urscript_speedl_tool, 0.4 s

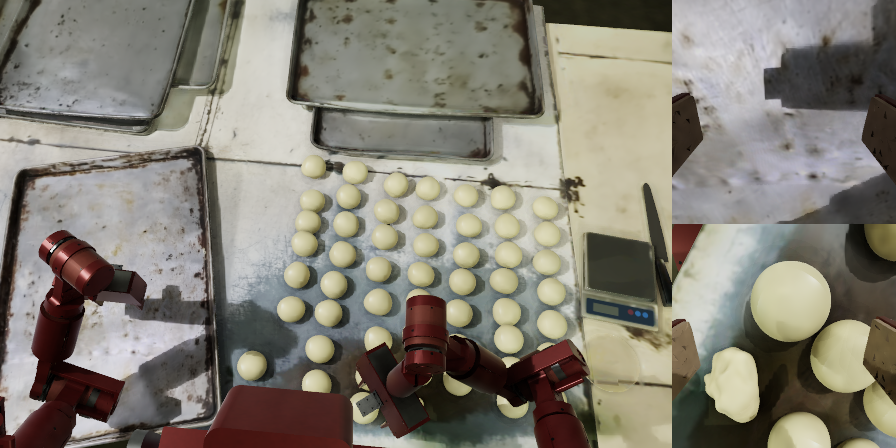R 92 1034 167, -16 99 -3, -49 -5 87, 74. L -421 1050 367, -1 100 4, 100 1 -10, 74. Camera 1114, 2 89 46, 100 -2 0

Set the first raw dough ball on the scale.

speedl(in_tool([0.261, 0.254, 0.048, -0.10, 0.67, 0.59]), a=5) # right
rq_move(0) # right
speedl(in_tool([0.000, 0.000, 0.000, 0.00, 0.00, 0.00]), a=5) # left
rq_move(0) # left
